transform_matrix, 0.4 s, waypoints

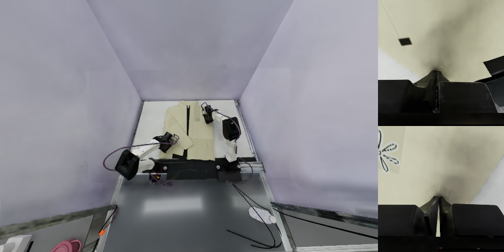R 437 -174 26, 37 7 -93, 28 -96 4, 0. L 149 235 24, 17 -4 -98, -67 -74 -9, 0. Camera -153 16 959, 51 0 -86, -1 -100 -1
right matrix: 0.885 0.282 0.369 0.437 0.276 -0.958 0.070 -0.174 0.373 0.040 -0.927 0.026; gripper: 0.000
left matrix: 0.723 -0.668 0.174 0.149 -0.673 -0.738 -0.039 0.235 0.155 -0.089 -0.984 0.024; gripper: 0.000

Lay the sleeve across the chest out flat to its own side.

right matrix: 0.873 0.282 0.397 0.456 0.259 -0.959 0.111 -0.168 0.412 0.006 -0.911 0.023
left matrix: 0.719 -0.683 0.126 0.128 -0.678 -0.730 -0.088 0.216 0.152 -0.022 -0.988 0.023
